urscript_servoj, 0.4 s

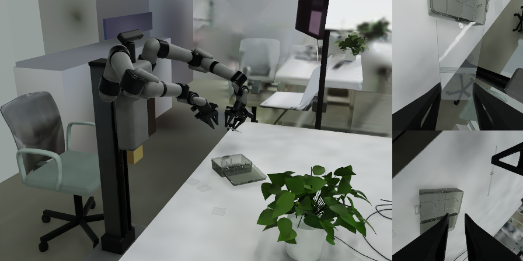R joints -71 44 -83 -127 -22 26 -44, 386 47 205, 36 37 -86, 51 69 52, 23. L joints -59 50 -58 -85 37 65 -70, 419 204 147, -27 -49 -83, -58 -61 54, 47. Camera 904 -1660 829, -32 88 -34, 94 34 0
servoj([-1.2354, 0.7749, -1.4509, -2.2250, -0.3903, 0.4482, -0.7657]) # right
rq_move(189) # right
servoj([-1.0356, 0.8650, -1.0135, -1.4806, 0.6476, 1.1360, -1.2152]) # left
rq_move(123) # left

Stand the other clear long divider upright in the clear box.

servoj([-1.2209, 0.7511, -1.5506, -2.3108, -0.5506, 0.5739, -0.5851]) # right
rq_move(186) # right
servoj([-0.9902, 0.9406, -1.0074, -1.6443, 0.8630, 1.1513, -1.2017]) # left
rq_move(143) # left
